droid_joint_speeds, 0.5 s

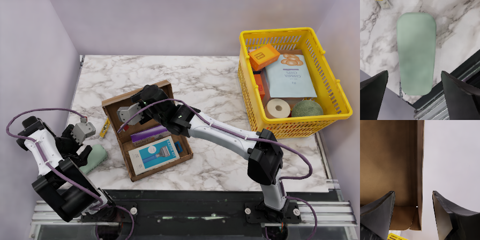R joints 59 117 104 -16 16 -74, 370 158 246, 66 58 -47, 45 20 87, 54. L joints 42 79 57 -68 28 90, 193 419 107, 31 -34 -89, -73 -68 0, 80. Camera -131 38 983, 48 0 -88, 0 -100 0

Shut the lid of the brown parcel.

[-0.04, 0.09, 0.07, 0.03, -0.03, -0.01, 0.50, 0.00, 0.00, 0.00, 0.00, 0.00, 0.00, 0.00]
